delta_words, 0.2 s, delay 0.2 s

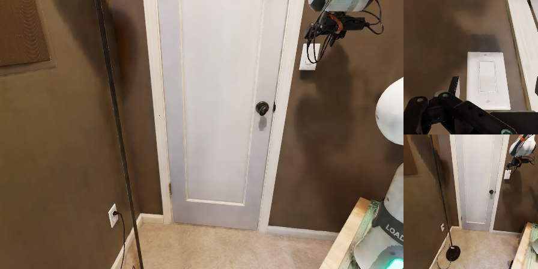R 506 29 1013, 8 78 62, -99 1 11, 85. Camera 1231, 0 40 92, 100 0 0

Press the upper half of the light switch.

R left 3 up 2 near 7 tipaway 2 cw 1 close 1
